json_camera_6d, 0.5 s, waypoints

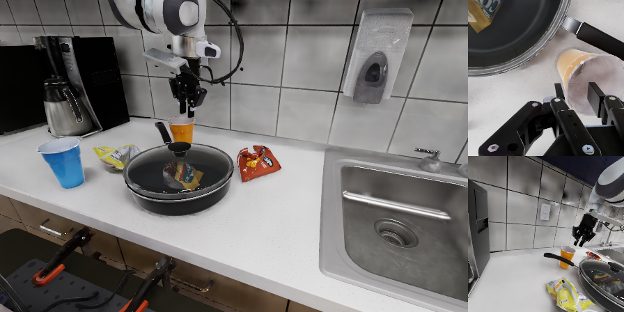R -147 -138 711, -13 82 56, -79 -43 45, 32. Camera 370, 1 -89 -46
{"arm": {"position": [-0.147, -0.138, 0.711], "rotation": [-0.602, 0.381, -0.701, -0.788, -0.426, 0.445], "gripper": 0.032}}

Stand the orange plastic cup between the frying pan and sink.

{"arm": {"position": [-0.134, -0.136, 0.724], "rotation": [-0.582, 0.374, -0.722, -0.797, -0.436, 0.418], "gripper": 0.032}}
